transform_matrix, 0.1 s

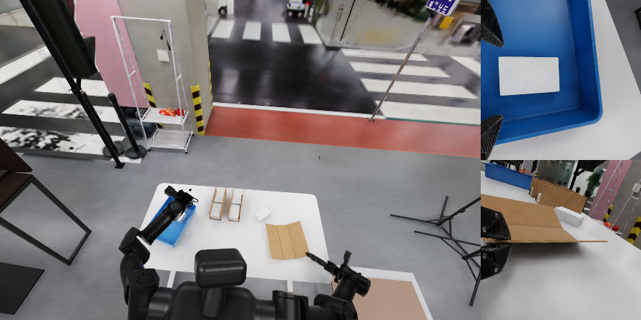R 391 -463 41, 57 74 -36, 10 -49 -87, 3. L 550 343 86, 14 31 -94, 92 -39 1, 84. Camera -95 -68 1330, 68 5 -73, 10 -99 3
right matrix: 0.818 0.096 0.568 0.391 -0.459 -0.488 0.743 -0.463 0.348 -0.868 -0.355 0.041; gripper: 0.003
left matrix: 0.364 0.922 0.136 0.550 0.869 -0.388 0.307 0.343 0.335 0.006 -0.942 0.086; gripper: 0.084

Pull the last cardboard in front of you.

right matrix: 0.818 0.097 0.567 0.391 -0.458 -0.489 0.743 -0.463 0.349 -0.867 -0.355 0.041; gripper: 0.000
left matrix: 0.328 0.938 0.115 0.550 0.881 -0.347 0.321 0.361 0.341 -0.004 -0.940 0.089; gripper: 0.083
